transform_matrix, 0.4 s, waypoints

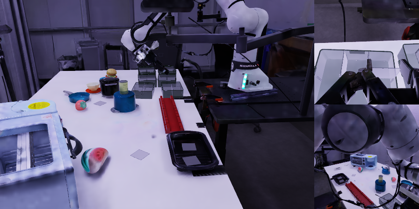R 366 -278 95, -76 8 -64, 7 100 5, 49. Camera 500 1313 534, -4 -92 -38, -100 5 0
matrix: -0.643 0.069 -0.763 0.366 0.006 0.996 0.085 -0.278 0.766 0.050 -0.641 0.095; gripper: 0.049

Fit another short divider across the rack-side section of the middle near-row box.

matrix: -0.642 0.074 -0.763 0.368 0.012 0.996 0.086 -0.276 0.767 0.046 -0.640 0.085; gripper: 0.036
